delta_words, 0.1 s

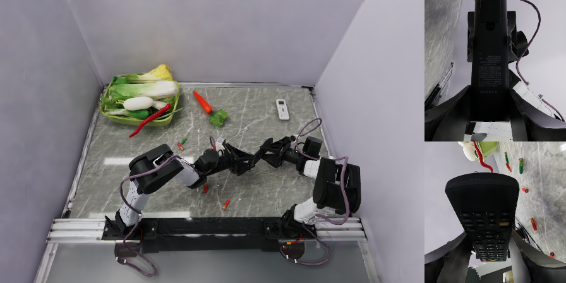R 232 840 474, -81 25 53, 6 94 -34, 48. L 173 826 424, 91 9 40, -5 -94 33, 47. Camera 953, 2 85 52, 100 -2 0

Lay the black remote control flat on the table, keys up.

R up 1 away 1 tipaway 1 close 43 L right 0 tipaway 0 open 22
